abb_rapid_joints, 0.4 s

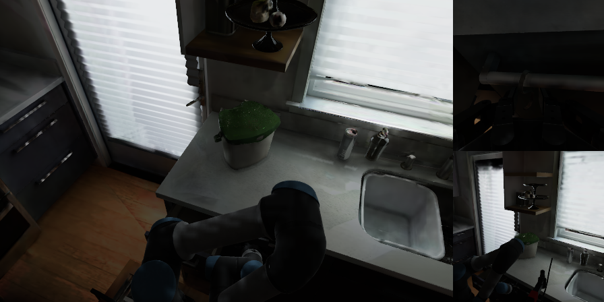R joints -248 -30 149 -211 -43 -76, 396 -143 -120, 69 26 -68, 21 -97 -15, 30. Camera -204 -311 1029, 65 30 -70, 42 -91 0
MoveAbsJ [-248.1,-30.3,149.3,-210.6,-42.8,-76.2], vmax, fine, tool0;
g_MoveTo 29.7;

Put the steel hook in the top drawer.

MoveAbsJ [-248.1,-31.3,149.5,-209.4,-42.8,-76.6], vmax, fine, tool0;
g_MoveTo 0.0;
